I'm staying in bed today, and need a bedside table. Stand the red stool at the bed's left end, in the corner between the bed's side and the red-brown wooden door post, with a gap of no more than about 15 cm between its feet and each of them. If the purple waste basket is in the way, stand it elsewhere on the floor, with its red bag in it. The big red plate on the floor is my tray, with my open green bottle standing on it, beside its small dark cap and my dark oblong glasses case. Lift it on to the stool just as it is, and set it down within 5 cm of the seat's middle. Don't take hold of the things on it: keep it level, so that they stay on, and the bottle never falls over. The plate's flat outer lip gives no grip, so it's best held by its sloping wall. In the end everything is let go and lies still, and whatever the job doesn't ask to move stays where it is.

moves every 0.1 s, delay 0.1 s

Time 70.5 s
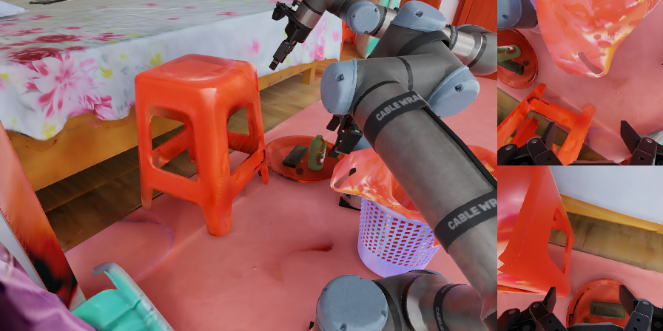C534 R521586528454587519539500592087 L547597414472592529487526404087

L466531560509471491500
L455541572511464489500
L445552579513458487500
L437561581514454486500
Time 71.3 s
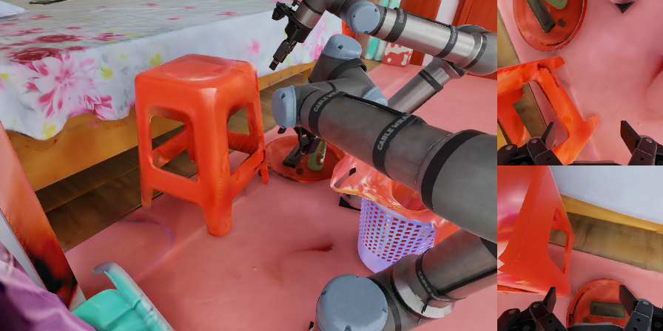C534 R521586528454587519539500592087 L525619447472592528549539422087

L440569543512461488500
L450559532510467490500
L463545522507476493500
L476530513505484495500
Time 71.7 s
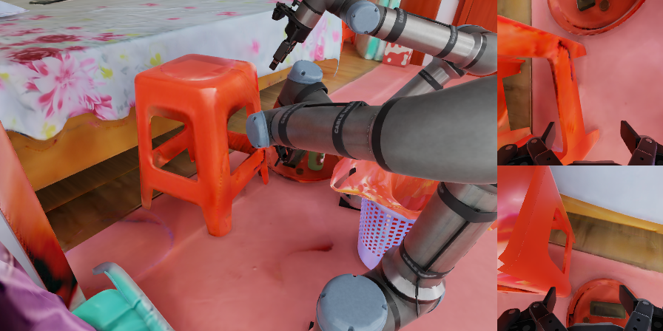C534 R521586528454587519539500592087 L511635459473592528575538447087

L486518507503491497500
L493510504502495498500
L497505502
L499503501
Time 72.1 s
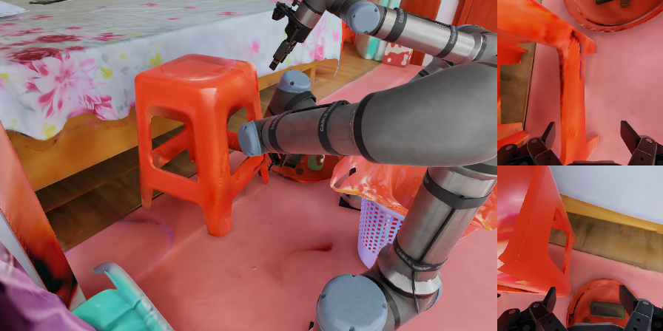C534 R521586528454587519539500592087 L507640461473592528582537456087

hold
hold
hold
hold
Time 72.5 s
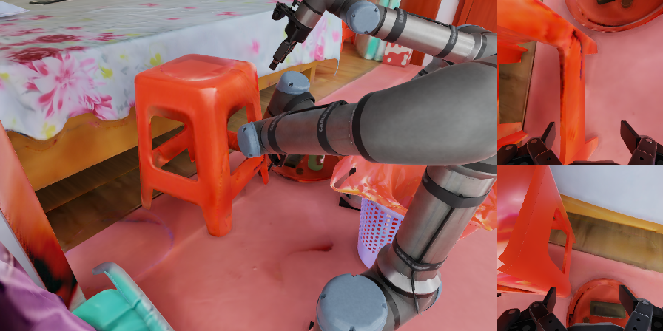C534 R521586528454587519539500592087 L506641461473592528582537457087

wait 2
L495502503
L491504506
L486507509
L483507511
L481508512
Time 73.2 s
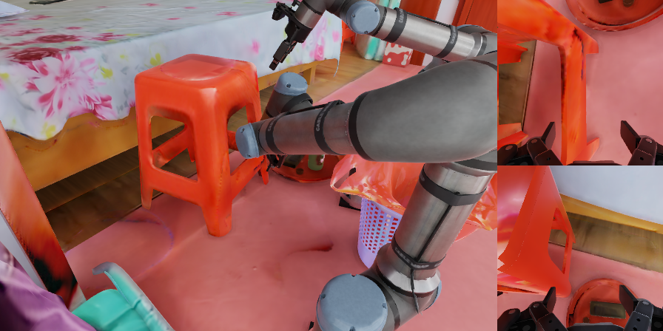C534 R521586528454587519539500592087 L505642462473592528582537457087

L481508513
L480509513
L480508513
L484506510
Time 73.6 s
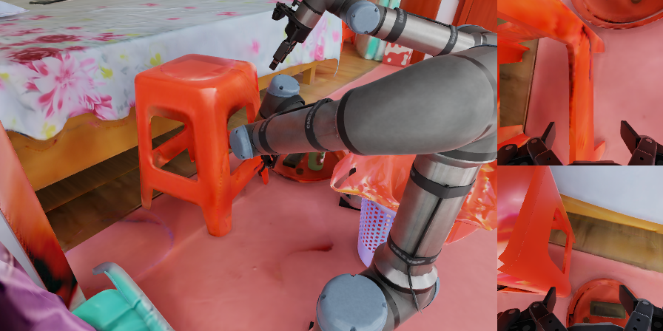C534 R521586528454587519539500592087 L501645465473592528582537457087

L487508509
L490510507
L492512507
L493513506
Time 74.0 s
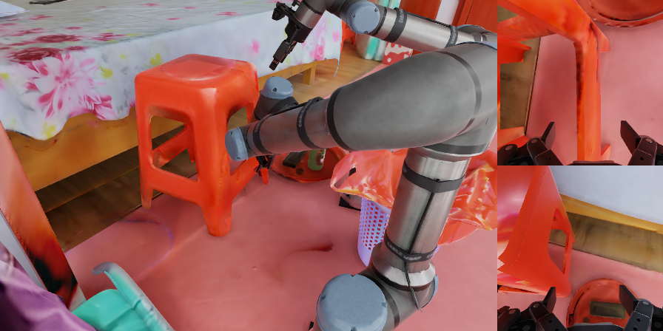C534 R521586528454587519539500592087 L497647468473592528582537457087

L494512506
L495512505
L495511504
L496511503
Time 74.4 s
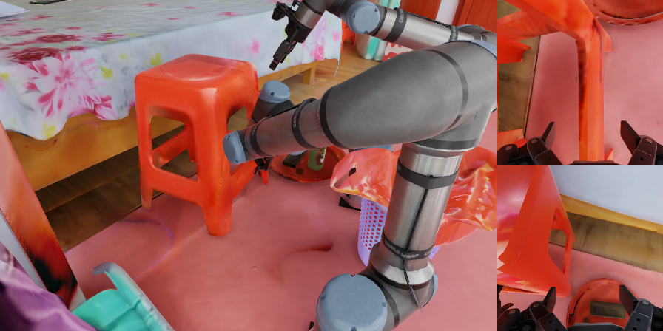C534 R521586528454587519539500592087 L496650469473592528582537457087

L496510503
L496509503
L497508503
L497507502
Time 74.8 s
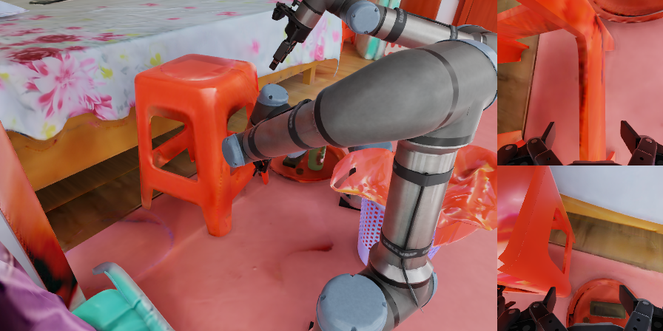C534 R521586528454587519539500592087 L495652470473592528582537457087

L497506502
L498505502
L498505502
L498504501
